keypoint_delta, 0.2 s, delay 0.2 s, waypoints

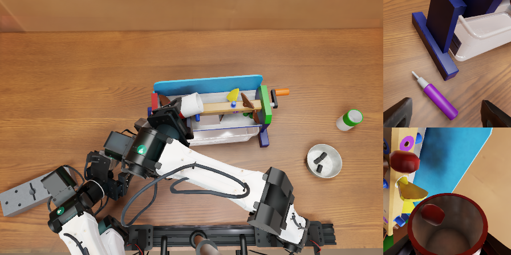R -20 639 274, 33 41 85, -42 -74 53, 51. L -190 794 162, 49 56 67, 87 -24 -44, 59. Camera 917, 1 94 33, 100 -1 0

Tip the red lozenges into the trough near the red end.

R493504502500480512507494497 L500500500505499497498500503
